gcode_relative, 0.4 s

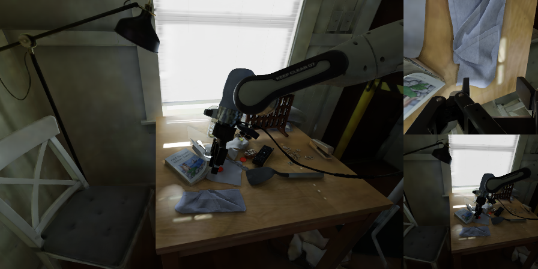R 675 126 136, -6 41 -91, -71 62 33, 61. Camera 354 530 591, 58 -62 -52, -72 -70 3

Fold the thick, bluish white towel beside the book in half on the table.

G91 G1 X-17.7 Y3.6 Z33.2 A-5.7 B-5.4 C0.5 S60.0
